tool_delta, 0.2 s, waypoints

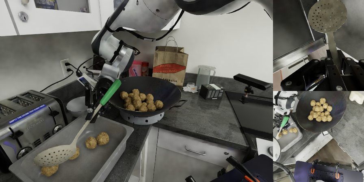R -155 297 368, -19 40 -90, 43 85 29, 17. Camera 492, 0 46 89, 100 -1 0

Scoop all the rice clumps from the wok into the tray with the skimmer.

R454493452484507498483
